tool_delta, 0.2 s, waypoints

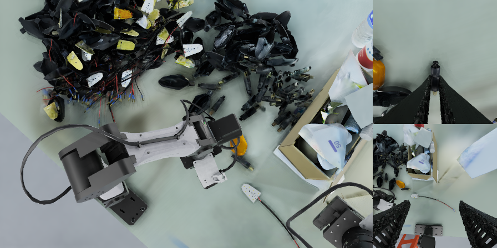R 312 745 -8, 28 89 37, 77 2 -63, 94. L 33 1037 163, 4 100 -4, -90 2 -44, 16. Camera 1052, 0 97 24, 100 0 0

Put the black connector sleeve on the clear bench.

R500500500 L500500500500500500484
